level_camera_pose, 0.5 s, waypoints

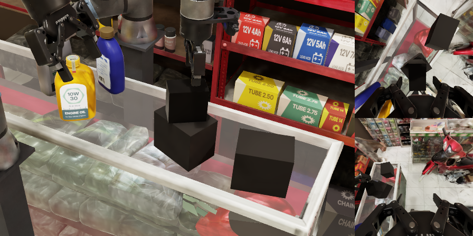R -150 462 736, 43 88 -20, -43 0 -90, 87. L 61 648 1016, -1 100 0, 13 0 -99, 88. Camera 894, 2 61 79, 100 -3 0
R463616434543588480457500410087 L515662504499600500513500401088

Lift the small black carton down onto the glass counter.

L513664503500600500513500401088
